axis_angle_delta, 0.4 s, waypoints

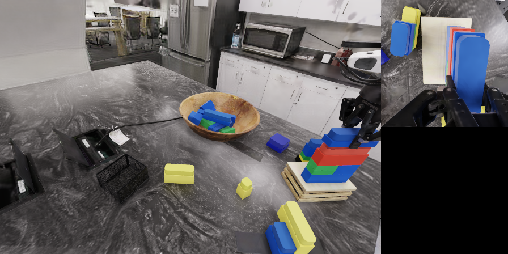R 237 41 215, 0 0 -100, -62 78 0, 32. Camera 386 580 496, 43 -69 -58, -83 -56 5

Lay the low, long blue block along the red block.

position: -0.3 -0.1 -0.7; rotation: -0.89 0.14 -0.44 0.3; gripper: 0.0
